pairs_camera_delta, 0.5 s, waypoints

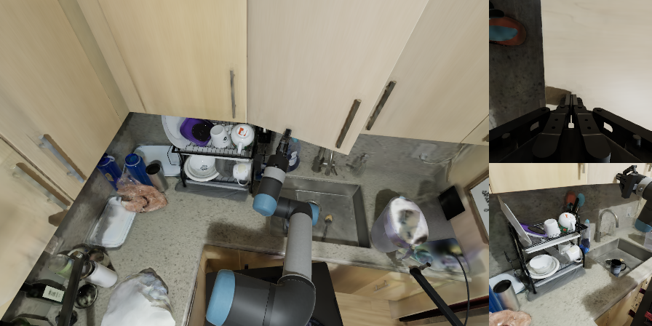R 158 -106 933, 33 -87 37, -8 -41 -91, 1. Camera 1300, 0 -60 -80

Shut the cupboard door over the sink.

position x=+12 y=-18 z=+13 rotation rx=-0.2 ry=+0.2 rz=+0.5 grip=-1
